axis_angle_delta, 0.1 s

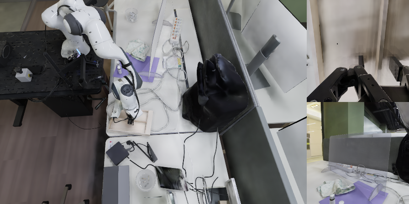R 399 -616 27, -3 -12 -99, 19 97 -12, 46. Camera 507 -1047 1150, 3 45 -89, 100 -7 0

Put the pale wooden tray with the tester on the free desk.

position: -0.1 0.3 0.1; rotation: 0.87 0.32 0.38 0.2; gripper: 4.6
